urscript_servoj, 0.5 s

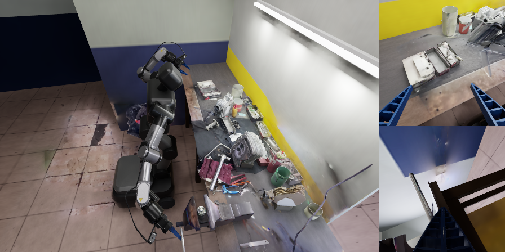R joints 28 -56 -68 -27 50 -48 105, 36 -887 9, 66 -70 -29, -2 36 -93, 0. L joints 44 58 91 -122 -56 -80 -67, 245 417 223, 78 -30 -55, -37 -93 -2, 101. Camera 36 -1163 1060, 10 71 -70, 99 -14 0
servoj([0.4829, -0.9820, -1.1935, -0.4744, 0.8688, -0.8298, 1.8268]) # right
rq_move(255) # right
servoj([0.7743, 1.0062, 1.5827, -2.1239, -0.9747, -1.3920, -1.1656]) # left
rq_move(0) # left

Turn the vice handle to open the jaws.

servoj([0.5310, -1.0146, -1.2313, -0.4689, 0.8338, -0.9306, 1.8416]) # right
